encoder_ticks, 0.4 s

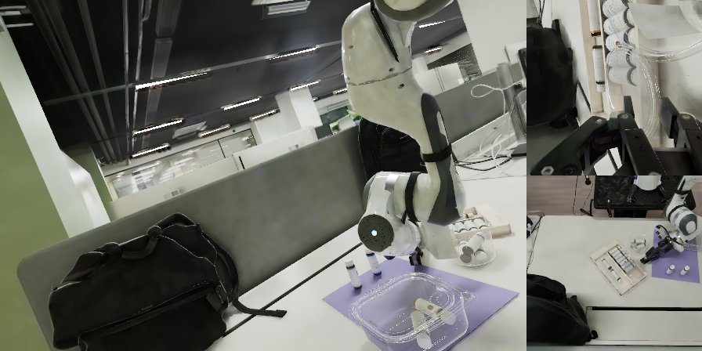R joints 30 46 -19 -118 -86 133 70, 577 -75 43, 38 -80 -47, -20 42 -88, 27. Camera 41 584 413, 89 -45 -5, -44 -82 -36
2390,2576,1828,701,1069,3565,2845,27

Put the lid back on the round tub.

2379,2602,1830,729,1073,3571,2834,0
